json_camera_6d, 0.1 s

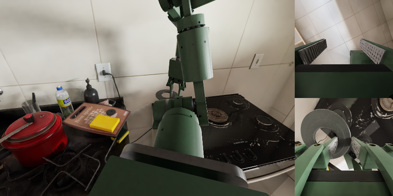R 161 -12 822, 0 84 54, 84 30 -45, 38. L -493 699 -8, -28 77 57, 24 -52 82, 85. Base. Head -76 31. Camera 595, 1 -85 -53
{"right": {"position": [0.161, -0.012, 0.822], "rotation": [0.541, -0.457, 0.706, 0.841, 0.297, -0.452], "gripper": 0.038}, "left": {"position": [-0.493, 0.699, -0.008], "rotation": [-0.930, -0.365, 0.044, 0.242, -0.517, 0.821], "gripper": 0.085}, "base": [0.000, 0.000, 0.000], "head": [-1.322, 0.548]}

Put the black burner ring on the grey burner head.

{"right": {"position": [0.220, -0.003, 0.826], "rotation": [0.642, -0.413, 0.646, 0.767, 0.345, -0.541], "gripper": 0.031}, "left": {"position": [-0.493, 0.699, -0.008], "rotation": [-0.930, -0.365, 0.044, 0.242, -0.517, 0.821], "gripper": 0.085}, "base": [0.000, 0.000, 0.000], "head": [-1.322, 0.548]}
